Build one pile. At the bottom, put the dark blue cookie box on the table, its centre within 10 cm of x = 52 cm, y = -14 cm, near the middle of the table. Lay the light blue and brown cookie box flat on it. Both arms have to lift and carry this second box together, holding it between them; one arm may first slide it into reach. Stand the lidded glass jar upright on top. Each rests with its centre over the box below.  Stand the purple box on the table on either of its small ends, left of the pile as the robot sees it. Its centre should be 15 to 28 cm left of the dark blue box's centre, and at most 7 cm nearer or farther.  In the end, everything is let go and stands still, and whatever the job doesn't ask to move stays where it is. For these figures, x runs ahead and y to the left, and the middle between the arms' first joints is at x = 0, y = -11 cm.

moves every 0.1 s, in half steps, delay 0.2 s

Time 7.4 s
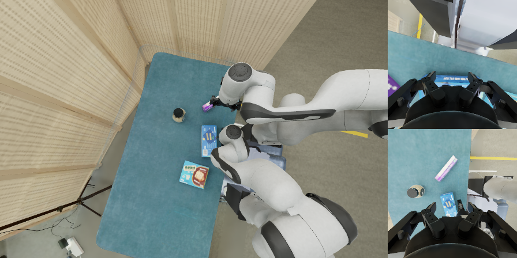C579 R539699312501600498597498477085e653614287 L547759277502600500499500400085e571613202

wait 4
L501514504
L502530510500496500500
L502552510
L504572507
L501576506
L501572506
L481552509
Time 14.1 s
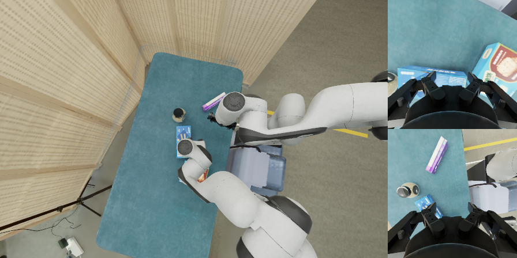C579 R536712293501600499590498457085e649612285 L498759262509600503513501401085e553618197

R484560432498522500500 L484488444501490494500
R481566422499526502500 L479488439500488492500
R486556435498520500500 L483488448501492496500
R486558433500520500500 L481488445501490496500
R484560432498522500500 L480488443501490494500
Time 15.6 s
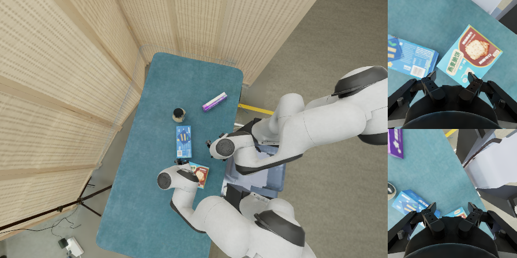C579 R531738258499600500568500427085e623606283 L486758232520598508534501406085e550617187

R475558432498520499500 L470488454502490493500
R473558432498522499500 L470488454502490493500
R474560428498522499500 L470488452502490493500
R477556431495520497500 L469492458501490494500
R481554439493516498500 L473500465501492494500
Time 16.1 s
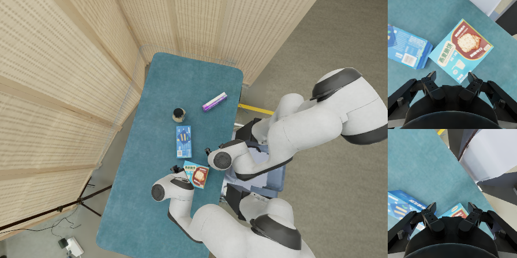C579 R528746247499600502558502419085e609607283 L482757222523597511540501408085e549617184

R481550449493514498500 L478506477501494496500
R485546456496512499500 L480512484501496496500
R487540462496510499500 L483514490
R488534468496508499500 L484514492
R491530469496506499500 L482514492501498496500
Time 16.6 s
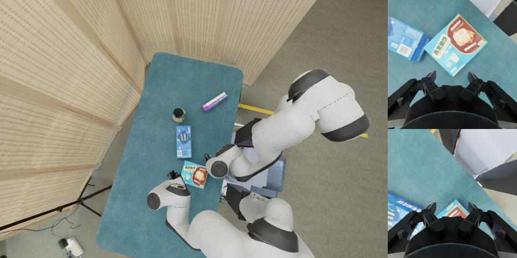C579 R526753239499600502551502414085e595609285 L480757216524596512545500410085e548617182

R490528474496506499500 L482512492
R491526473496506499500 L482512492
R492526475496506501500 L482512492501498498500
R492524477 L482510494
R493520481 L485508497
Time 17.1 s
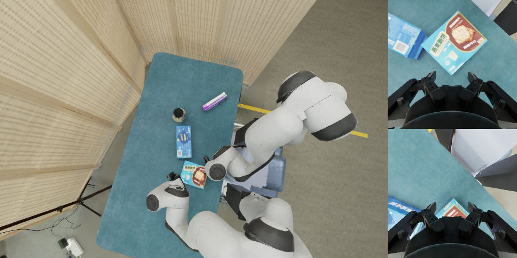C579 R526757236500600501548501412085e588611286 L479758214525596513545500411085e547618181

R494516485 L485506499
R493512489 L486506501
R493510489 L486504501
R496510491 L486504501
R496508493 L488504501
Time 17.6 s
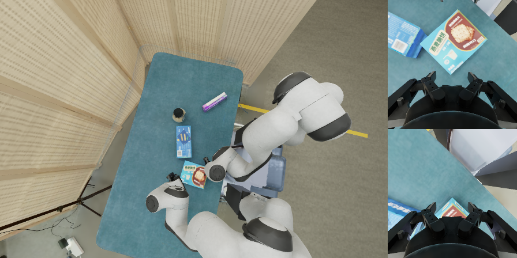C579 R525758234500600500546501411085e586613286 L479759214525596513546500411085e546618181

R499506496 L492504500
L496504499
L498502500
hold
R500496502
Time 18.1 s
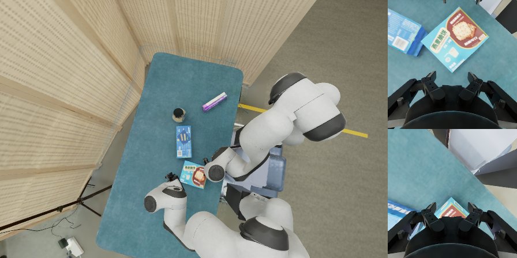C579 R525760233500600499546499411085e584614286 L477760214526596513546500411085e544619181

R500496502
R500496502
R500496502
R500496502
R500496502
R500496502
R500496502
R495526503502496500500 L499526496500496500500
R489556505502494500500 L494556493500494500500
R488560503 L494560491500492500500
R491572496 L492572494
R493576489497500495500e437542470 L494574499
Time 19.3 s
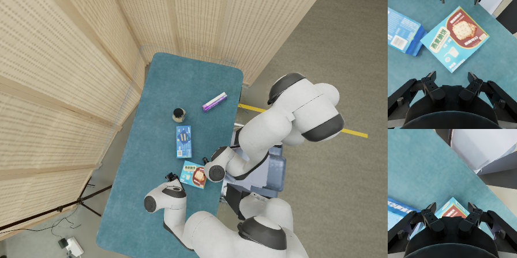C579 R524762234498600501548502412085e582614285 L477762213527595514547500412085e543620181

R486558485497500497460e452536464 L502556508501498504460
R483542479497500497460 L512538514501498504460
R474522476497500497463 L523518519501500504462
R465510475497500497472 L534506523501500504472
R467504481497500497481e489512478 L535498516499500506481
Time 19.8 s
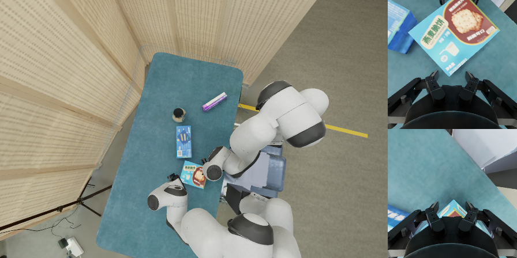C579 R522771234499600501549502413068e575619282 L479771213528595514549499413068e538624182

R472502488499500496490e494508477 L533492510499498504490
R468470485 L541462507
R466438486 L543432508
R466402488 L543398508
R467372490 L547372509
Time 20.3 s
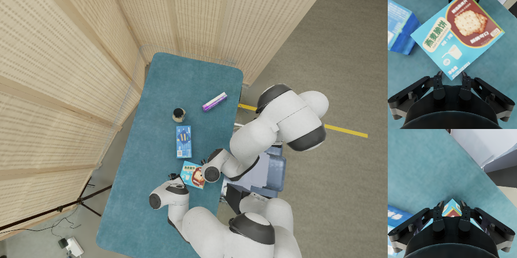C579 R521770232501600501548501412044e576619280 L478770215525596515549501413044e539623182

R456366506497496503500 L538370522499496494500
R446370523497492503500 L531380536499494494500
R435396545495490503500 L521410554498492492500
R428420561495490503500 L513436571498490490500
R431444556494492501500 L515462570497492488500
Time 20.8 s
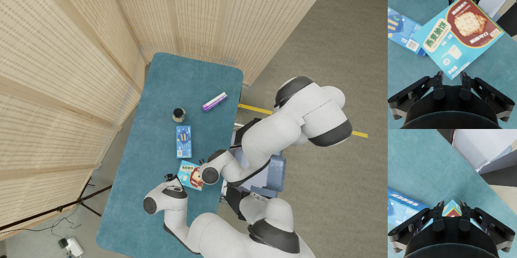C579 R517751235501600502550502413045e588612283 L474749217521596516549503413044e550616181

R431458562494492501500 L514476577497490488500
R429462564494492501500 L511484582497490486500
R431466556494494501500 L514490575497492486500
R431472562492494502500 L514500583497492486500
R432478566492492502500 L513508587497492486500
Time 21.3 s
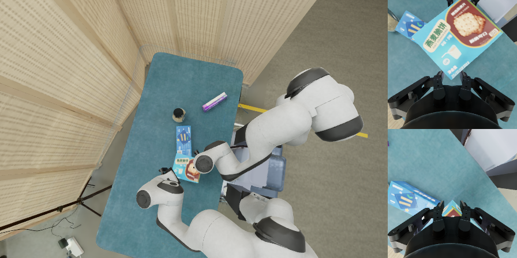C579 R511745248501600503554502416045e593610286 L469742227519597517553504415044e551616183

R436482559492494502500 L518512582497492486500
R439488564492494502500 L521518587497492486500
R440492568493492504500 L522522591497492486500
R444496559493492504500 L525522585497492486500
R448500564493492504500 L528524592497492486500
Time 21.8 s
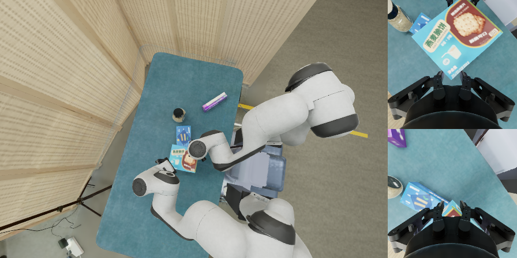C579 R506745262502600503558502418045e593610289 L465742239519596519557505418044e546619187

R451504569493492504500 L529524596497492488500
R455508560493494504500 L532522589495492489500
R458512566493494504500 L535522594496492491500
R461516569493494506500 L536524598496492491500
R461514553491494506500 L537520586496492493500
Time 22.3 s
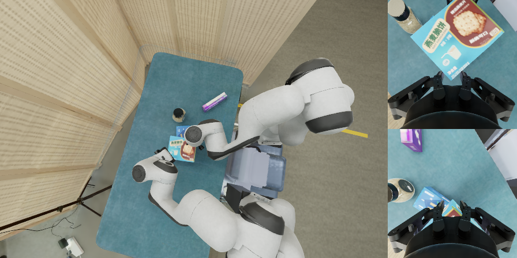C579 R503745277503600503562501421045e592610292 L463745252520596519561503421044e541624191

R461534536492496508500 L536540572496494493500
R462554520492496508500 L532558556497496495500
R459562502492498510500 L530566540497498495500
R459562491494498508500 L530566532
R460550489496498509500 L525550525
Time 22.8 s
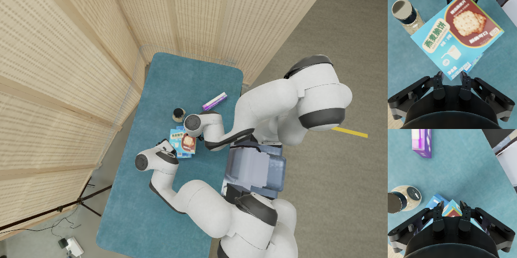C579 R503750289504600502564499423045e589611295 L465750262521596520564502423044e538628196

R463536490496498509500 L520534522
R477520499496500509539 L503518514498500499539
R491510506496500509539 L491506506498500499539
R494498508498500507536 L491498504498500499536
R502492508497500505527 L488490503498500499528
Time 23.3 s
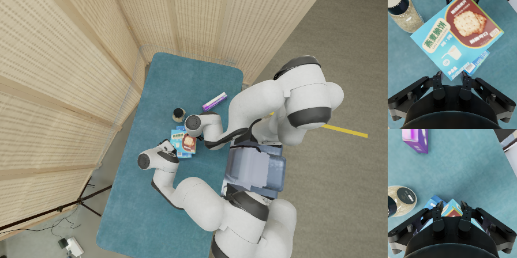C579 R503757289502600501564499423052e584613296 L465757263522596520565501424052e535631197

R506452507498498500519 L488452501498500500519
R508412506498498500510 L489418498498498500510
R511418503 L493424496
R515438503 L496442493
R518468500 L500468492
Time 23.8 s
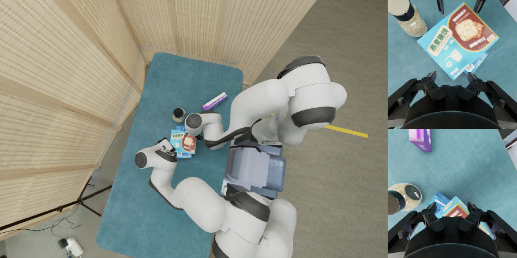C579 R500752290499600501564501423084e587612296 L464752264523595520563500423084e535631197

R522494499497500495500 L502490491
R522506499496500493500 L504502491496496499500
R522508499496500493500 L502504491496496499500
R516504500497498495500 L502504491
R508500500 L500504492
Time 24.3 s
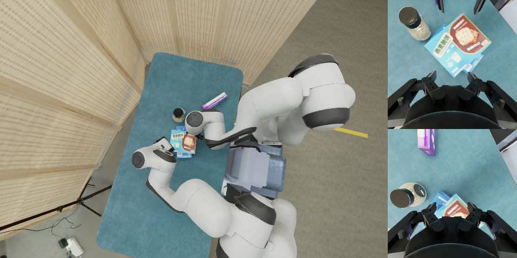C579 R501746290498600501564502423084e593609295 L464746265523595520563501423084e538628196

R504498499 L501502494
hold
R500496500
R500496500
hold
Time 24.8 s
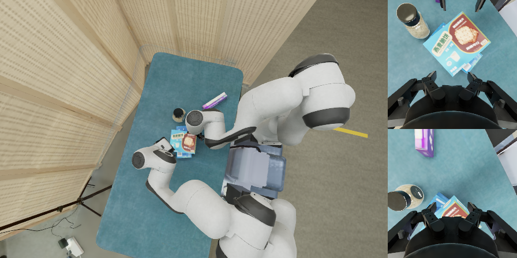C579 R503746290500600500565500424084e593609295 L464746263523596519564499424084e538628195

hold
hold
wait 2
R511506528504502493490 L494488475
R524510556511504487490 L488478449
R525512570515504484493 L487470437
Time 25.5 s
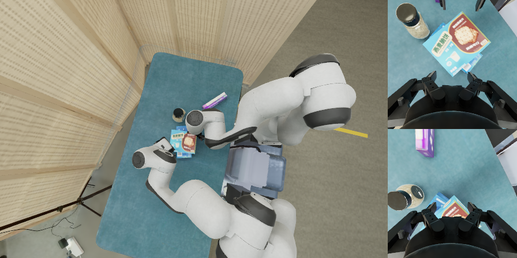C579 R503746290500600500565500424082e593609295 L464746263523596518564499423084e538628195

R527514586518504481500 L488462423
R526514592520506481500 L490456416
R525516597522508478500 L491452412
R511514571517506486500 L496462433
R509518572517506484500 L499464435
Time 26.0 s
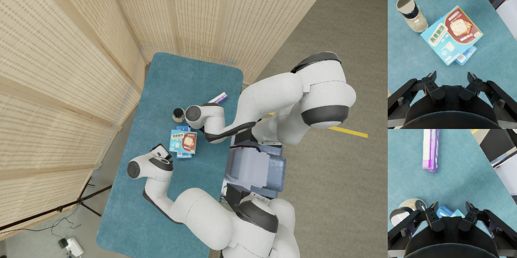C579 R510748302512599506563498423073e593609297 L460742253522596519566499425084e539625191

R511522578518506481500 L498464433
R516526591522506478500 L496460425
R505524573519506483500 L498466439
R506526577519506483500 L495464435
R509526578521506483500 L497464435
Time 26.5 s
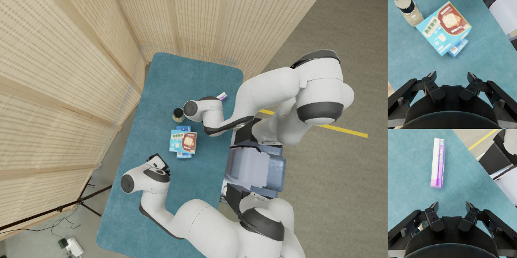C579 R517749315523596514561497421073e592610299 L457736240522596518566499425084e542622187

R510526582520504481500 L497464435
R506524577519504483500 L498466441
R502528567517504486500 L498468447
R497530556516504488500 L500472457504506499500
R493532549514502490500 L501476463504506499500
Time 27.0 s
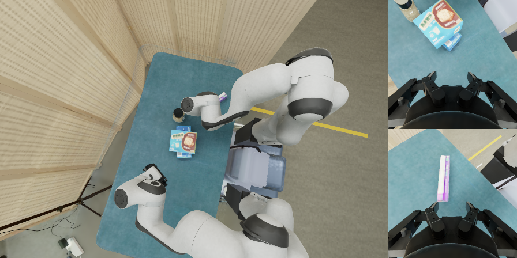C579 R522751327533592521559497419073e587612302 L455731229522596518566499425084e544620183

R491530541513502493500 L503480470504506499500
R490528537513502493500 L502482475
R490524535513502495500 L503482479
R490522535513502495500 L502482481
R490522535511502495500 L502482481
